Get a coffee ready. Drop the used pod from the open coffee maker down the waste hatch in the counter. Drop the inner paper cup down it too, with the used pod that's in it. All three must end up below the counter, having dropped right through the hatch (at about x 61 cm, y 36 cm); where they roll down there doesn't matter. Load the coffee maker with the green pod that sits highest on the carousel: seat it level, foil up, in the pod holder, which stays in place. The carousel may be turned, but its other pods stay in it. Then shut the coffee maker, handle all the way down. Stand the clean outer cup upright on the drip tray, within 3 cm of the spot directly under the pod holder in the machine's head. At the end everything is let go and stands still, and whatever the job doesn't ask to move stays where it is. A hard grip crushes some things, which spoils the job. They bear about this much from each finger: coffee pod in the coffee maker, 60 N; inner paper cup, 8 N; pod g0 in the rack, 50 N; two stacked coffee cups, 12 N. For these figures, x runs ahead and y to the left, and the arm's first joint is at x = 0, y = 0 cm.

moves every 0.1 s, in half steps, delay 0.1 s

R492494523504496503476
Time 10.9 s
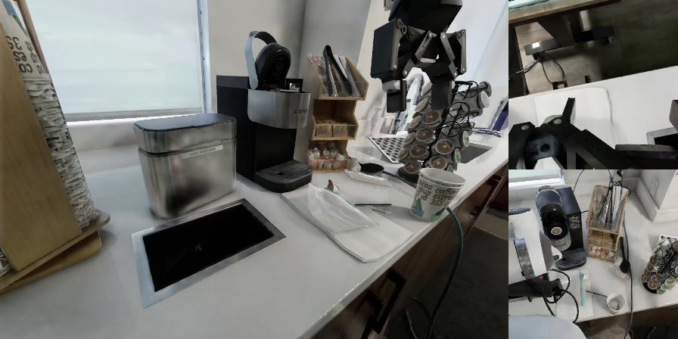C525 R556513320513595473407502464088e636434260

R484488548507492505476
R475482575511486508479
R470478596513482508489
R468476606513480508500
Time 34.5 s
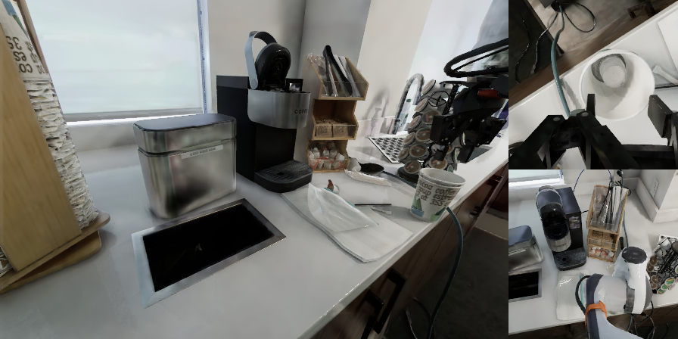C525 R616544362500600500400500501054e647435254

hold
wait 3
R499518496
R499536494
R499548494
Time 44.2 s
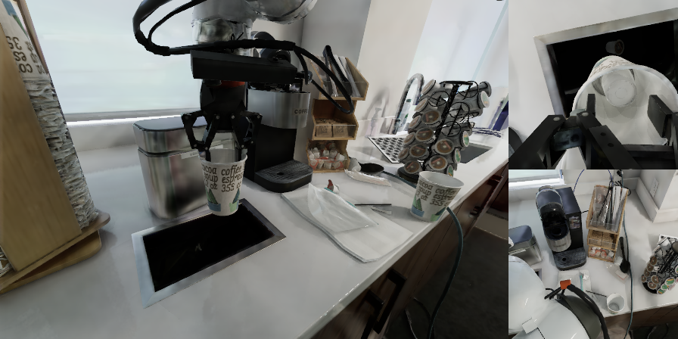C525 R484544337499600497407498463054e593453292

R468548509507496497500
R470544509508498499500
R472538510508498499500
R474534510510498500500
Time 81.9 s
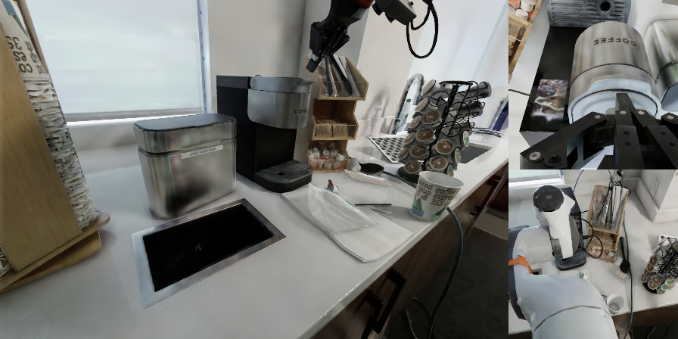C525 R532497388465585539425500434000e630435271

R499498496
hold
hold
hold
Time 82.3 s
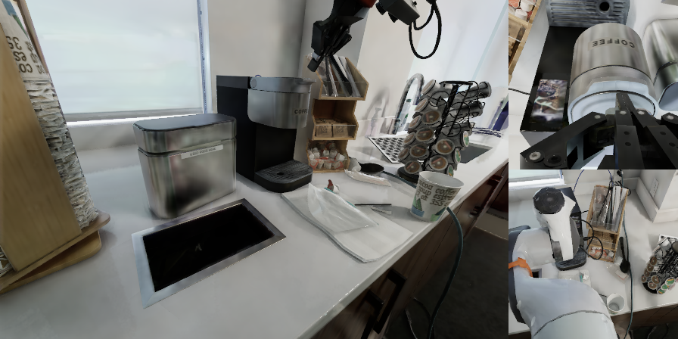C525 R532497387465585539425500433000e630434270

R497500504
R497500504
R497500504
R497500504
R497500504
R497500504
R497500504
R497500504
R497500504
R497500504
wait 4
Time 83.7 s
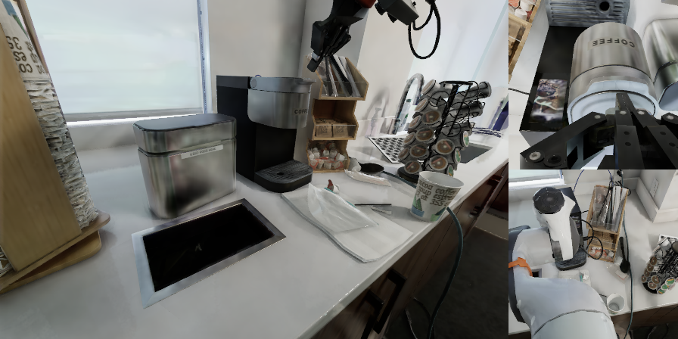C525 R532497388465585539425500433000e630435270

hold
hold
hold
hold
R523510496494492501540
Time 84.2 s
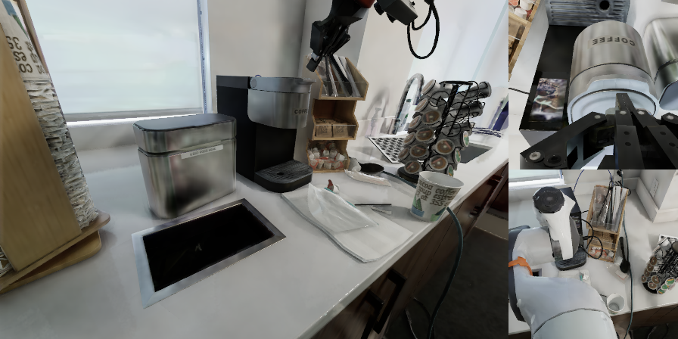C525 R532497388465585539425500433000e630435271

R544518493488484502540
R571530487482476501540
R590538483478470500540
R591538475477470502540
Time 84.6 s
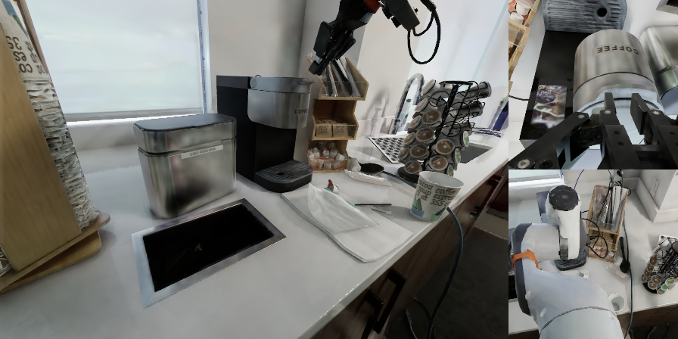C525 R537499389461586532430494429027e631435271

R593536465481470505540
R592536457483470505540
R593536451485468506537
R575528454489474504528
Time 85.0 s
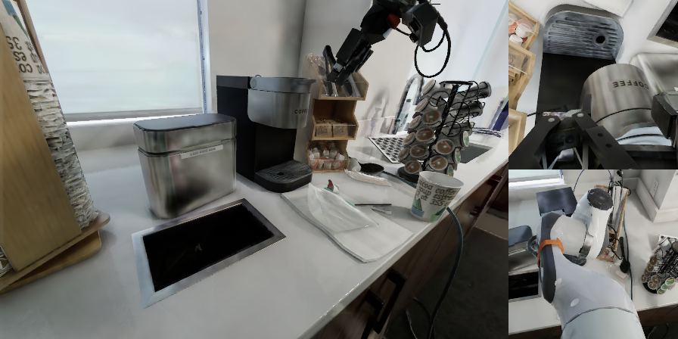C525 R550505388456588517440485421065e634434272

R575528452493476507518
R577530450495476507509
R586536445494474509500
R573528449495480507500
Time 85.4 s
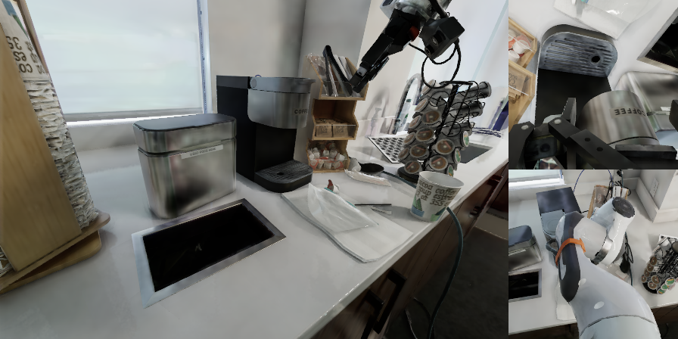C525 R560510385452587509450481415088e637434270

R574528447496480510500
R574528443498480510500
R581532440500478512500
R570526445500482510500
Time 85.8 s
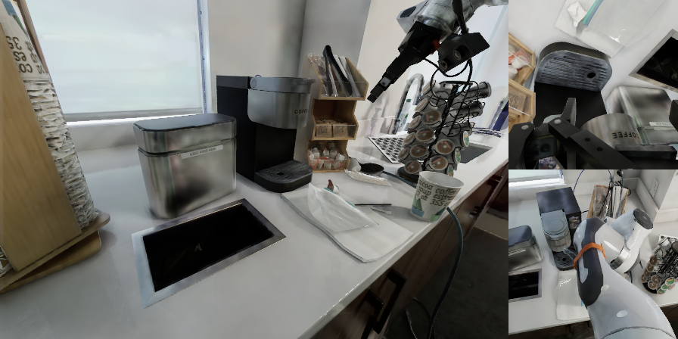C525 R571515382449586504459479411088e640434268

R570528443502484512500
R571528441504482513500
R578532436506480515500
R564526442504484513500
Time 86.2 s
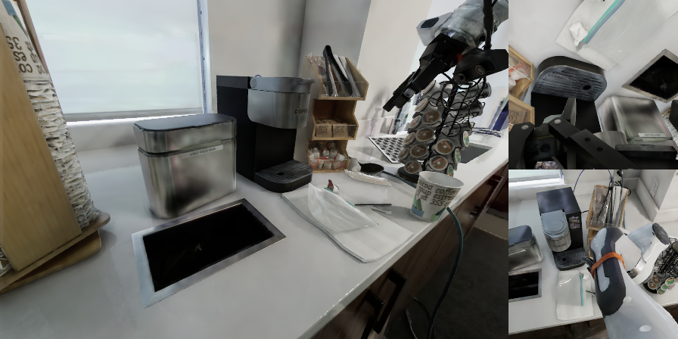C525 R582520378445584501466479408088e644434264

R564526442504484513500
R565528440506482515500
R571532437506480515500
R560526445504484515500
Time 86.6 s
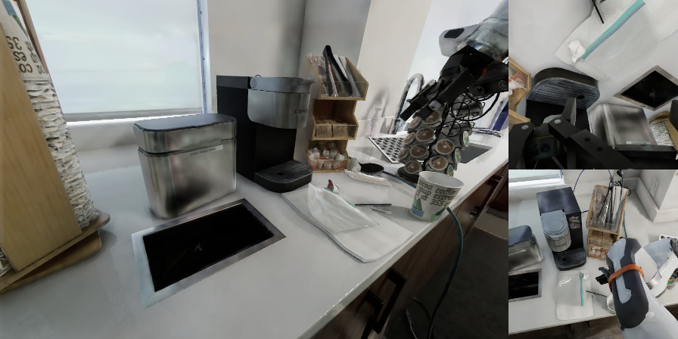C525 R593525373442581499474481405088e648435261

R560526443504484515500
R560526443506484515500
R569532440507482517500
R556526446506484515500
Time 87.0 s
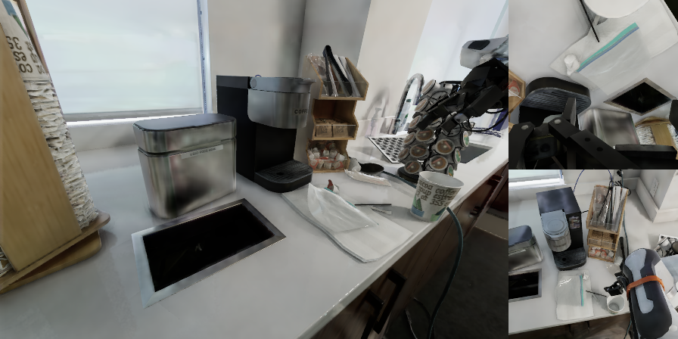C525 R603529369438578498481482403088e651435258

R557530449507486517500
R557536451509486522500
R563544452512484524500
R548534457509488522500
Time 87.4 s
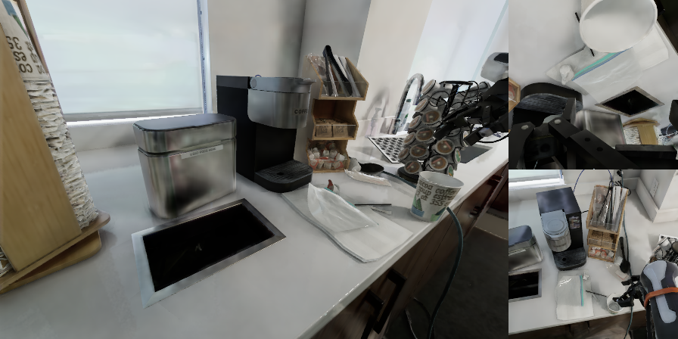C525 R614535365433574497488485402088e654436257

R540540466512492526500
R531544475511494530500
R526548480513494531500
R519544483510494526500
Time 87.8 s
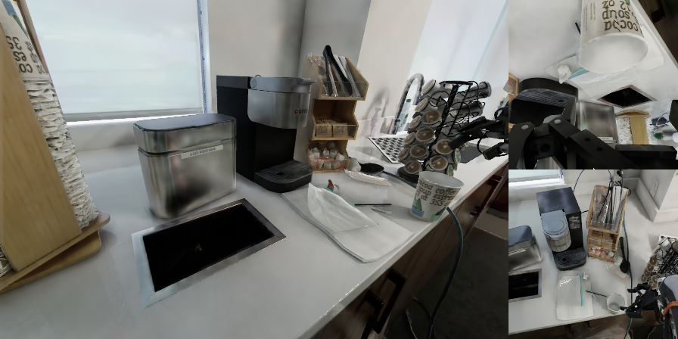C525 R622540362424566500492491401088e656436259

R510538488509494522500
R504532488507496519500
R502528490505496519500
R501524492505496517500
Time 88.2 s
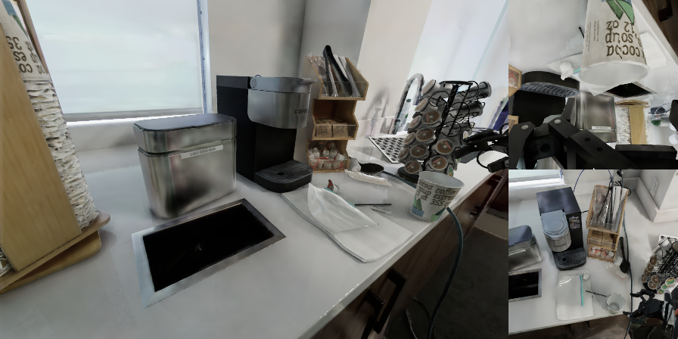C525 R625545361418558504493496400088e655436265

R503522492504496515500
R503518494504496513500
R503516494504496513500
R503516494504496513500
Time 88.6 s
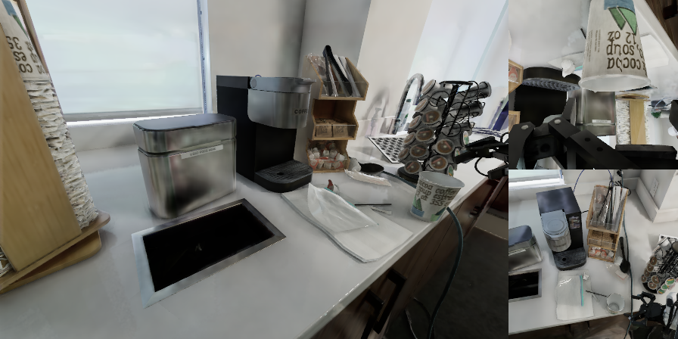C525 R627548361415552505493498400088e653436271

R501512494502496511500
R497508493501496508500
R495504495501496506500
R493500495499496504500
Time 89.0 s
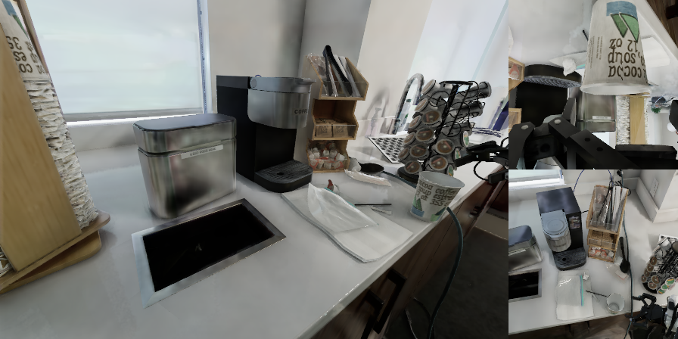C525 R628550361413549506493500400088e650436275

R491498492499496504500
R491496490499496504500
R493498493
R497500493
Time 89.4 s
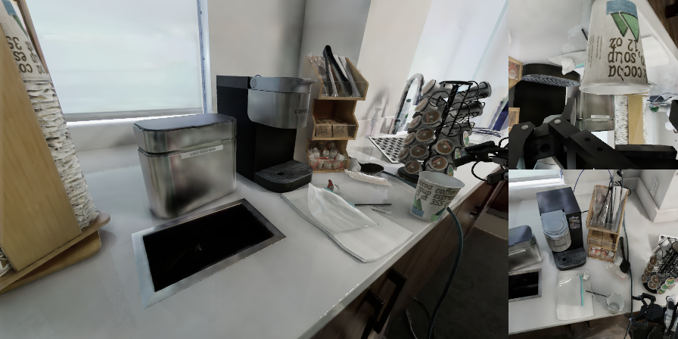C525 R627550361413548505494500400088e650436277

R499500496
hold
hold
hold
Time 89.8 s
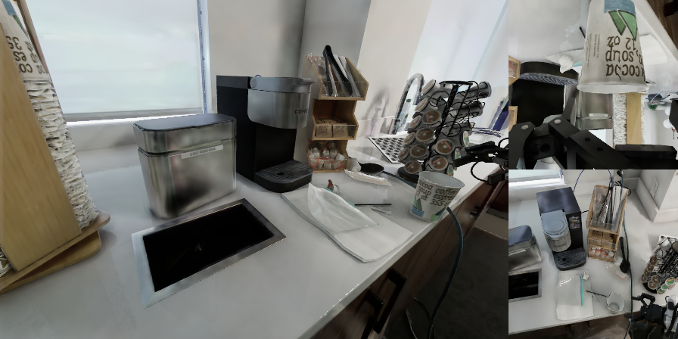C525 R627550360412548505495500400088e650436277

R498520500
R496542501
R491568505
R491588505
R487596504
